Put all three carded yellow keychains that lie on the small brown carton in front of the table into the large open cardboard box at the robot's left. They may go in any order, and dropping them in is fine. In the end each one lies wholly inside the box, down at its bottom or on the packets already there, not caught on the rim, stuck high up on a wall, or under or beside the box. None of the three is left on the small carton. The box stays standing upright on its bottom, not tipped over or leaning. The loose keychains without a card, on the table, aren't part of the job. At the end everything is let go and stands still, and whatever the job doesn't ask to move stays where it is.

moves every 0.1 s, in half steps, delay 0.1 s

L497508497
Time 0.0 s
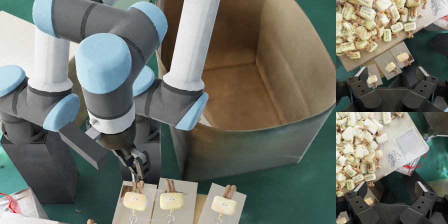C552 R385661338499600498424501566085 L475659340499600500423499564085

L491528488502496499500
L480562478504494499500
L473598470508490499500
L466630468510488498500
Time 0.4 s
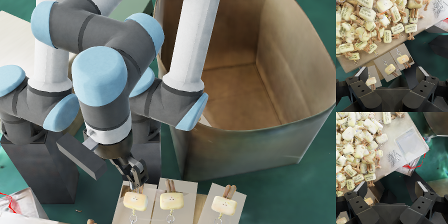C552 R385661338499600498424501566085 L472668336499600501421499561085

L464654475512484497500
L465674488511482496500
L472688505513480495500
L479694523515478494500
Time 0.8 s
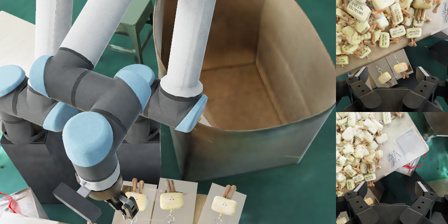C552 R385661338499600498424501566085 L466693332500600506415497553085

L489692543515478494500
L499684563515478494500
L510668580514478492500
L520648593514478492500
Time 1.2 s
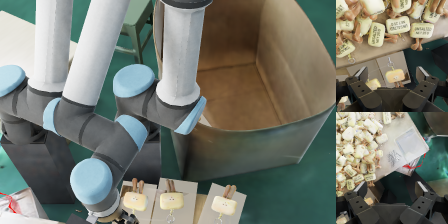C552 R385661338499600498424501566085 L465730341502599516408496539085

L527624597512480491500
L532600597510482492500
L532578591510486492500
L529558579509488494500
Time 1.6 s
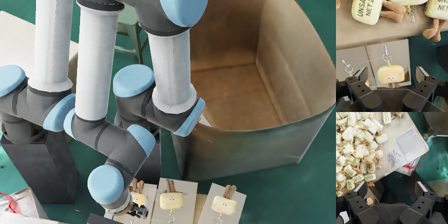C552 R385661338499600498424501566085 L469750358505597522404499528085

L524540561507492495500
L518522540505494496500
L509510522
L504504511
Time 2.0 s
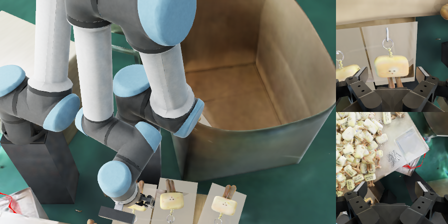C552 R385661338499600498424501566085 L472755365506597525403500524085

L503502507
L503502507
L503500507
L503500507
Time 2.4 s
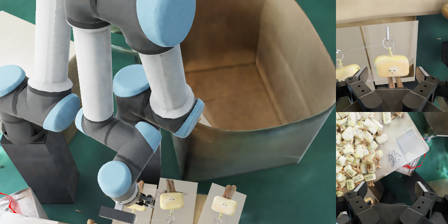C552 R385661338499600498424501566085 L472755365506597525403500524085

L504500505
hold
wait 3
L501510502
L501518504
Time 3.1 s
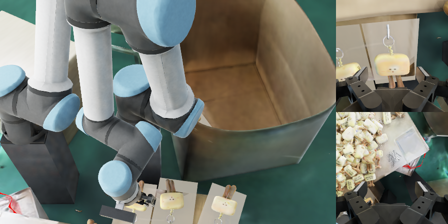C552 R385661338499600498424501566085 L473755366506597525403500524085

L502524506
L501514504
L501514504
L500514504
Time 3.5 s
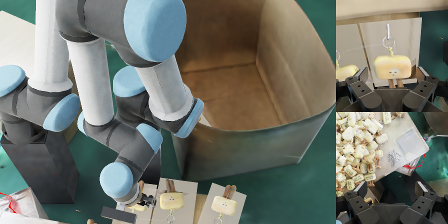C552 R385661338499600498424501566085 L473759366506597525403500524085

L500518506
L500516504
L501514504
L501512504
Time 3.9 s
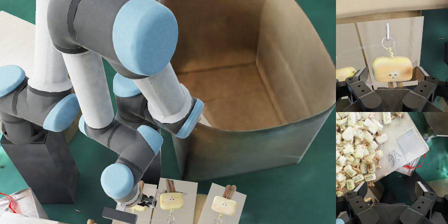C552 R385661338499600498424501566085 L473762367506597525403500524085

L501510504
L501510504
L500510504
L500510504
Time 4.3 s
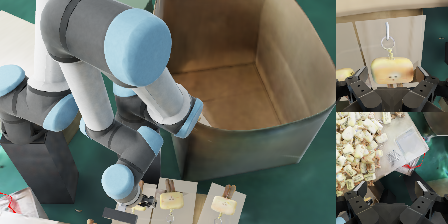C552 R385661338499600498424501566085 L473763368506597525403500524085

L499508503
L501508502
L501506502
L501506502
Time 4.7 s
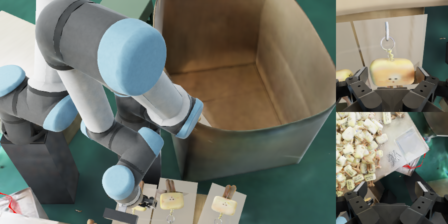C552 R385661338499600498424501566085 L473765368506597525403500524085

L501506502
L501506502
L501506502
L501506502
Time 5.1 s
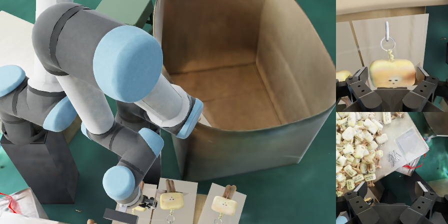C552 R385661338499600498424501566085 L474766368506597525403500524085

L499506503
L499506503
L501506502
L501506504
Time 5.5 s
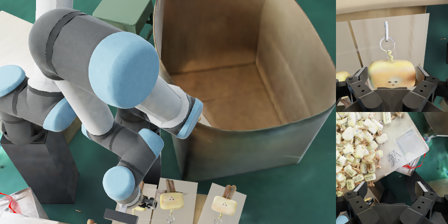C552 R385661338499600498424501566085 L473767368506597525403500524085

L501504502
hold
hold
hold
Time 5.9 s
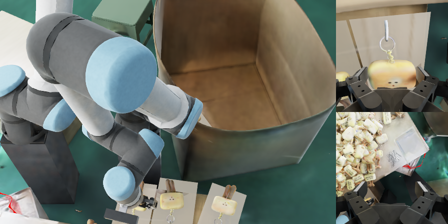C552 R385661338499600498424501566085 L474767369506597525403500524085

hold
L500496500500498500460
L500492500500498500460
L500488500500498500460
L500488500500500500460
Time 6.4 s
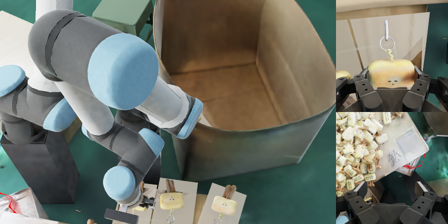C552 R385661338499600498424501566085 L474766369506596525403500523067

L500486500500500500460
L500484500500500500460
L502472499500500500460
L502462499
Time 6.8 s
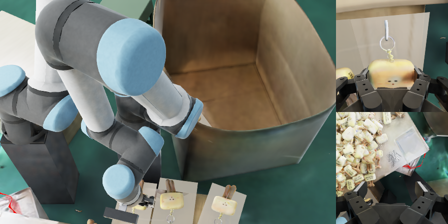C552 R385661338499600498424501566085 L474763369506596526403500523067

L512440491
L523426482
L545414467496488501490
L560412461494478500490
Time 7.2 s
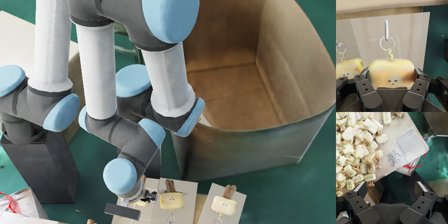C552 R385661338499600498424501566085 L477751367506596526402500522067

L574416460494470500490
L581422461496472500490
L589428465496474500490
L593428470496476500490
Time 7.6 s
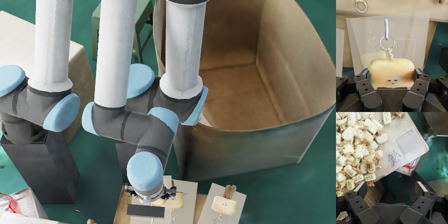C552 R385661338499600498424501566085 L492737360501597524400500503067

L595430480496478500490
L597432485496478500490
L601434494496478500490
L603432498496476500490
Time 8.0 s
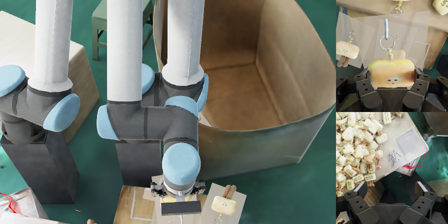C552 R385661338499600498424501566085 L507726358498597522400500491067

L602432507496476500490
L599432512496478500490
L598434519496478500490
L598434524497478499490
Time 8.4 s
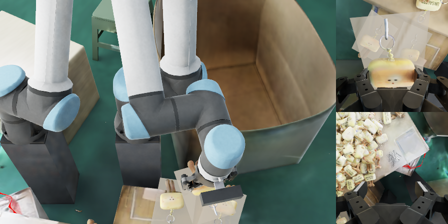C552 R385661338499600498424501566085 L527713360495598520403500475067

L562456516497486499490
L529478508499494498490
L502496499
hold
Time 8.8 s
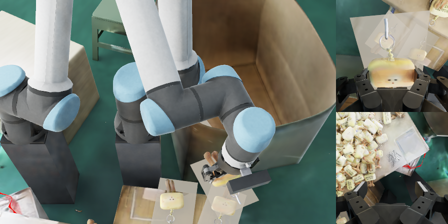C552 R385661338499600498424501566085 L535708362494598519405500468067

hold
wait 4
L508500503498498501490
L523500515498492501490
L545498532498482501490
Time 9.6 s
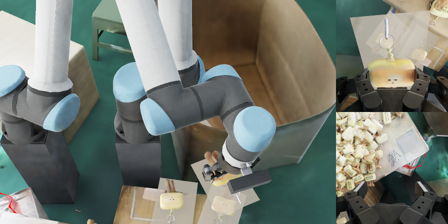C552 R385661338499600498424501566085 L537708363494598518406500467067

L567498551497472499490
L586498571497464499490
L600500594497458499490
L605500618497452499490
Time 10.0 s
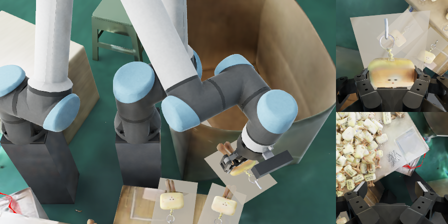C552 R385661338499600498424501566085 L551707375491598515414500448067

L605500641497448497490
L600500660497446497490
L590500679497444497490
L574502692496442495490
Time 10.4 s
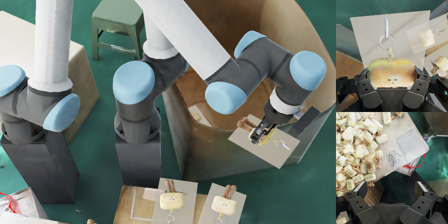C552 R385661338499600498424501566085 L567707398489599510433500426067

L556502702496442495490
L534502701498446494490
L516502694499450496490
L500504679499454496490
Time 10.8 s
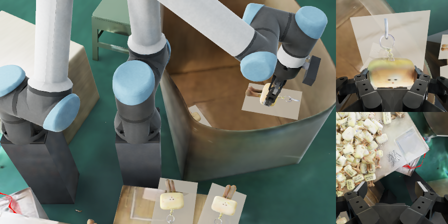C552 R385661338499600498424501566085 L577707439490599504467500406067

L490504659499458498490
L482504634499466498490
L481502600499476498490
L488502563499486498490
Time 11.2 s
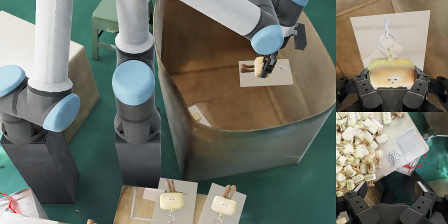C552 R385661338499600498424501566085 L575707462491600501487500401067

L495502526500494500490
L498504507
hold
hold
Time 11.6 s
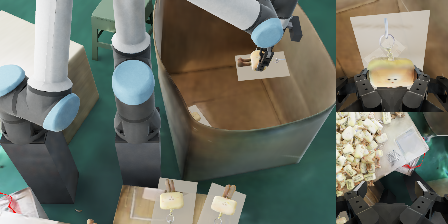C552 R385661338499600498424501566085 L574707468491600501492500400067

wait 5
L503506503
L517520510500498500490
L534544521
L551570531499494498490
L560596543499494498490
L566620553500492500490
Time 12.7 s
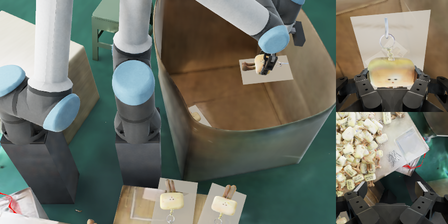C552 R385661338499600498424501566085 L581719473492600500494500400067

L565646562500492500490
L557668568500492500490
L543688571500492500490
L527704573500490500490
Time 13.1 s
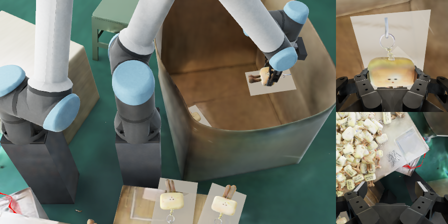C552 R385661338499600498424501566085 L592748485491600500499500400067

L508716570500490500490
L487718565500490500490
L468714556500492500490
L454702548500492500490
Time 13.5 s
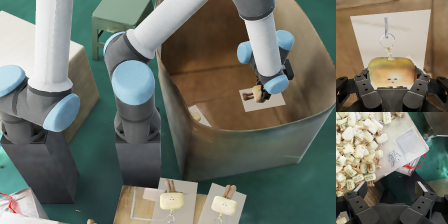C552 R385661338499600498424501566085 L591788497491600499506500400067

L444686537500492500490
L440662528500494500490
L443634518500494500490
L453600512
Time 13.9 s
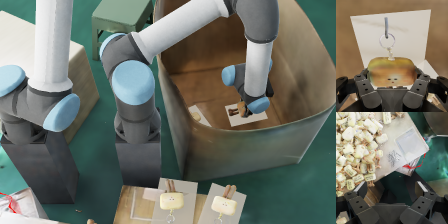C552 R385661338499600498424501566085 L580819502491600499510500400067

L470560505
L488526503
L498506501
hold
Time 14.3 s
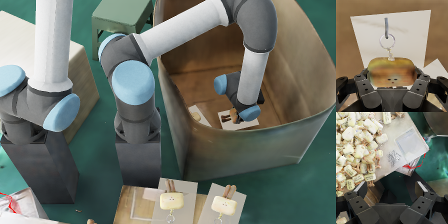C552 R385661338499600498424501566085 L576826503491600499511500401067

hold
hold
L501498502500500500518
L501496502500500500518
L500486500500500500518
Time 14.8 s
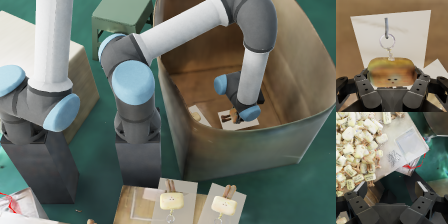C552 R385661338499600498424501566085 L576827503491600499511500401073

L503476501500500500512
L504446499
L507424495
L512394480502504499500
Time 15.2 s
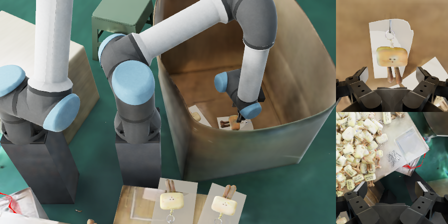C552 R385661338499600498424501566085 L576819503491600499511500401085

L518380469502506499500
L524372456500510500500
L526374451500510500500
L528378441500512500500
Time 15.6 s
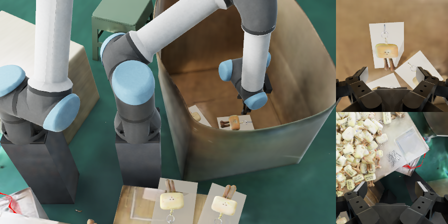C552 R385661338499600498424501566085 L579798496491600499506500400085

L529380437500514500500
L529384431500514500500
L527386427499516498500
L525388421499516498500
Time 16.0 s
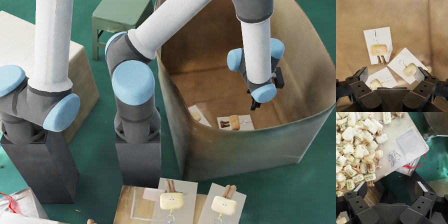C552 R385661338499600498424501566085 L583780486491600500498500400085

L522390420499516498500
L521394417500516500500
L519396413500518500500
L516396410500518500500
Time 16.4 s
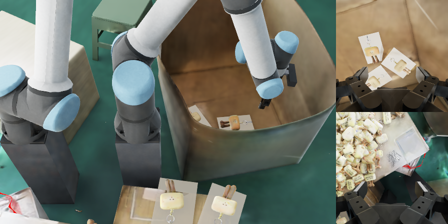C552 R385661338499600498424501566085 L588758470491600501486500401085

L513398409500518500500
L509400408500518500500
L508402406500520500500
L503402404500520500500
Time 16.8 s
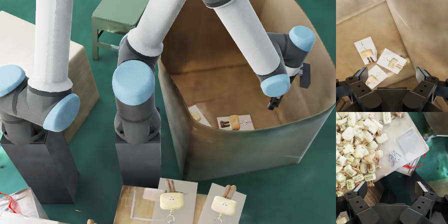C552 R385661338499600498424501566085 L590740454491600502475500403085

L500404403500520500500
L496404403499520498500
L495404401499520498500
L493404400499520498500
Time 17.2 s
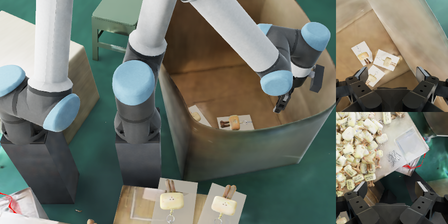C552 R385661338499600498424501566085 L589723437492600504463500407085

L488406399500520500500
L484406401499522498500
L480406400499522498500
L488438436499514498500
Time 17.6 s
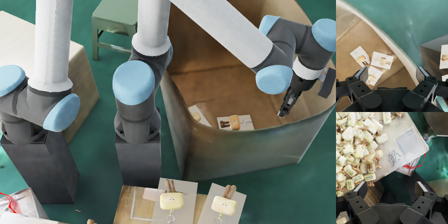C552 R385661338499600498424501566085 L587707419492600505451500413085

L495470470498506501500
L500496496
L500496496
hold
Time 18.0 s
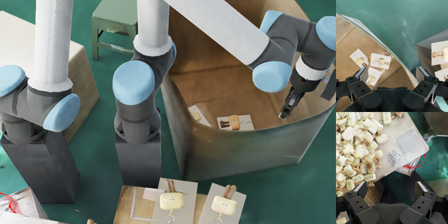C552 R385661338499600498424501566085 L586704416492600505448500414085

hold
L498504490500502500500
L490518465500508500500
L478542429500514500500
L461566395501522502500
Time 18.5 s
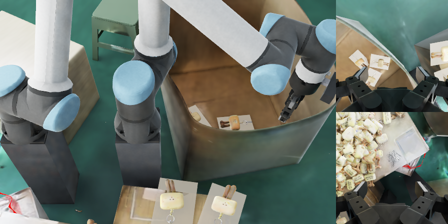C552 R385661338499600498424501566085 L585706410493600505445500417085

L440584369501530504500
L415598355501536504500
L387606351503540503500
L362610359503544503500
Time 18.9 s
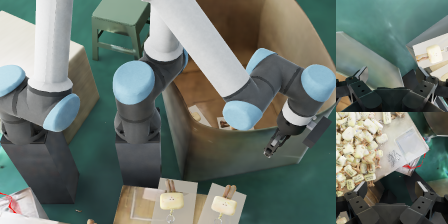C552 R385661338499600498424501566085 L571722385492599507429499430085

L342608373503548503500
L328604398503548503500
L322596426505548502500
L323586456505548502500
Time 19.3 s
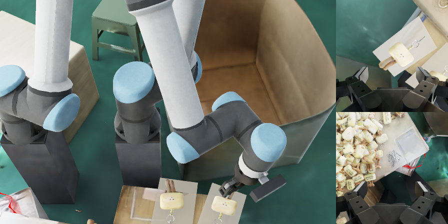C552 R385661338499600498424501566085 L541741364494599511411500455085

L336572481505548502500
L351560503505544502500
L374546518504540500500
L395536529504534500500
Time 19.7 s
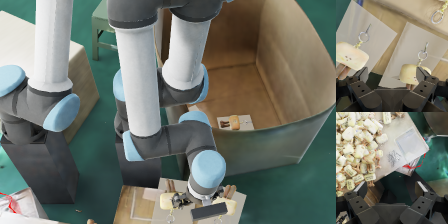C552 R385661338499600498424501566085 L513753362497599515402500482085

L419526530504528500500
L445518528504520500500
L469510519502512499500
L487504511
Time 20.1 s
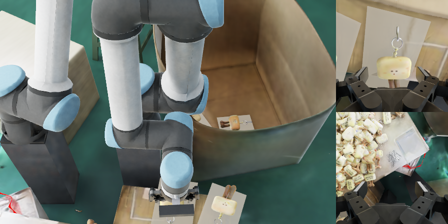C552 R385661338499600498424501566085 L502756366499598517400500496085

L496502506
L500502504
L500502504
L500500504
L500500504
hold
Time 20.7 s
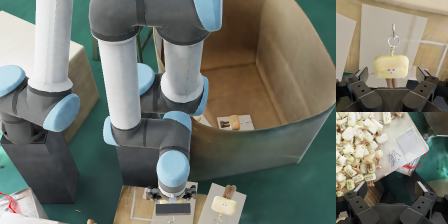C552 R385661338499600498424501566085 L501756367499598517400500496085

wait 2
L501508504
L503516503498500501500
L506520504
L506518504496500500500
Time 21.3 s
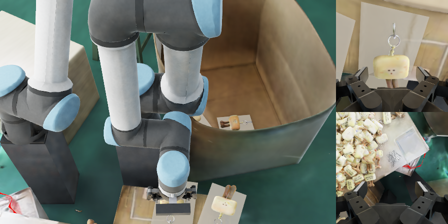C552 R385661338499600498424501566085 L502759367499599517400500497085

L504512505
L501512504
L501512502
L501514504
